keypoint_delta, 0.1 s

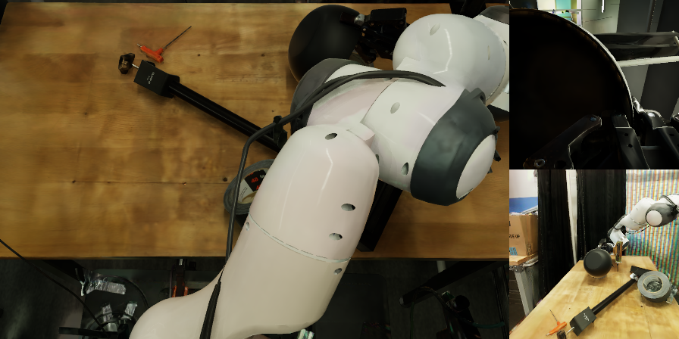R 160 633 571, -94 -24 23, 24 -97 -3, 6. Camera 817, 0 91 41, 100 0 0

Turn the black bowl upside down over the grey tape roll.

R501498515500494494497506493
